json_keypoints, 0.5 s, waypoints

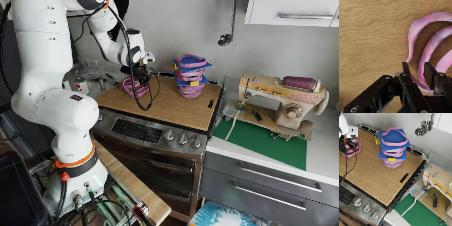R 544 298 149, 24 21 -95, -26 95 14, 28. Camera -78 -518 646, 59 56 -59, 68 -73 -2
{"arm": {"points": [516.1, 273.0, 262.5, 550.7, 275.1, 145.1, 538.0, 321.1, 152.1]}}

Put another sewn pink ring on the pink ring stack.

{"arm": {"points": [503.4, 291.8, 190.0, 544.8, 286.7, 74.9, 535.4, 333.3, 79.4]}}
